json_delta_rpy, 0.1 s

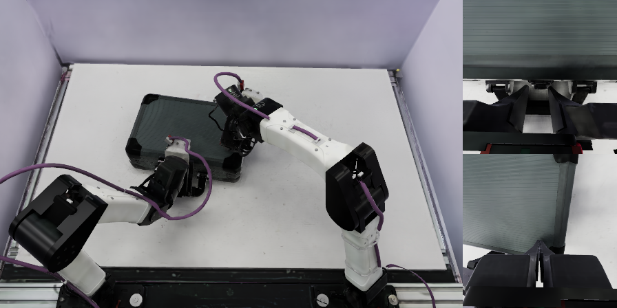R 376 2 116, 47 17 -86, -15 -95 -27, 0. L 325 138 25, 80 -13 -58, -16 -99 0, 37. Camera -164 9 954, 52 -1 -85, 0 -100 1

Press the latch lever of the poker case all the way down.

{"left": {"position": {"x": -2.4, "y": 0.6, "z": 4.1}, "rotation": {"roll": 0.1, "pitch": 0.7, "yaw": 0.0}}}
